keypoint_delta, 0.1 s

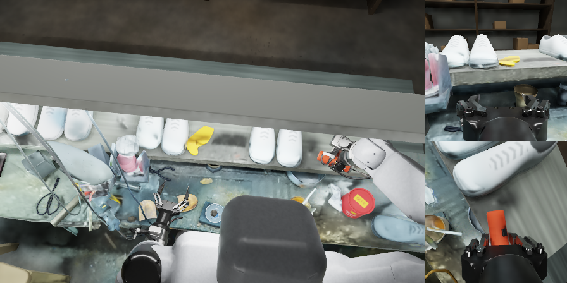R 450 1090 395, 2 96 26, 53 -24 82, 38. L -116 1186 332, 24 25 94, 97 -1 -25, 88. Camera 1360, 2 92 39, 100 -2 0

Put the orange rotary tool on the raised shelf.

R516516555509497516497503487
